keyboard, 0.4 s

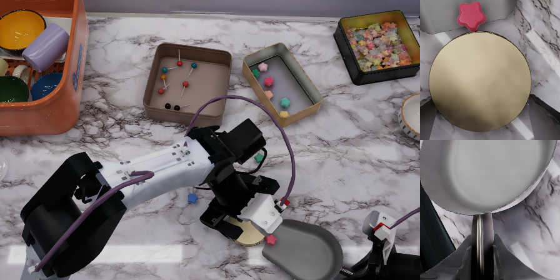R 271 815 112, -80 55 23, 47 35 81, 15. L 75 823 222, 49 75 -44, -64 -3 -76, 82. Camera 849, 1 90 44, 100 -1 0

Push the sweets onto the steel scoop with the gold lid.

R> a4 s1 q2 x15 L> r6 s7 i1 e2 j1 x40
